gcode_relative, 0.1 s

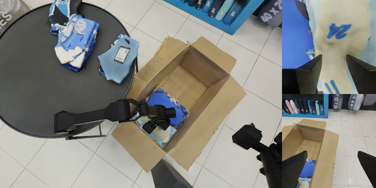R 347 -308 286, 76 0 -65, 2 -100 3, 86. L 264 -33 -244, -7 -13 -99, -98 17 5, 41. Camera 147 0 753, 21 14 -97, 55 -84 0

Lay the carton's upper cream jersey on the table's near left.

T1 G91 G1 X0.0 Y0.0 Z0.0 A0.0 B0.0 C0.0 S85.9
T2 G91 G1 X-0.9 Y0.0 Z-2.6 A0.0 B0.0 C0.0 S41.4
